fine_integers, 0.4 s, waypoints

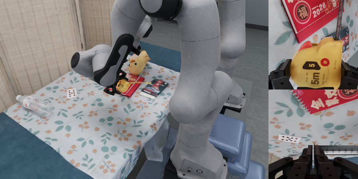R 554 -29 147, 28 66 -69, -92 38 -1, 3. L 429 67 112, -26 -66 -71, -21 -68 70, 64. Camera -90 843 775, 40 -70 -59, -87 -50 0
55409,-2945,14743,-13406,20037,5610,313,42885,6690,11206,23398,-3773,-2049,6386

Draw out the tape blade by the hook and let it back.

50922,-1149,14687,-13372,20006,5536,0,42885,6690,11206,23407,-3744,-2073,2403
